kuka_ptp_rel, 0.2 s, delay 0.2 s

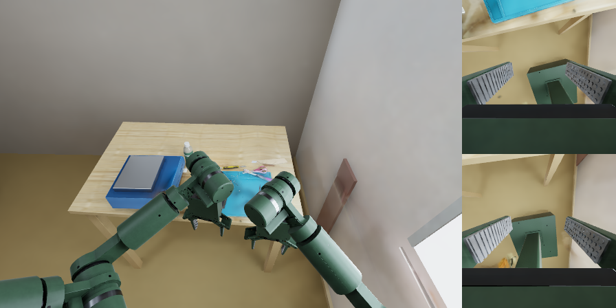R joints 123 -121 54 73 -2 -116 -124, 403 -117 110, 0 0 -100, -18 -98 0, 85. L joints -115 -119 138 -71 -1 108 -40, 464 77 110, 0 0 -100, -24 -97 0, 85. Torso joints 295. Base. Camera 114 -1 829, 71 0 -71, 0 -100 0

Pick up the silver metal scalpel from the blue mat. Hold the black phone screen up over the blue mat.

SET_base({forward 9.8, left -0.7, turn_left 0.00})
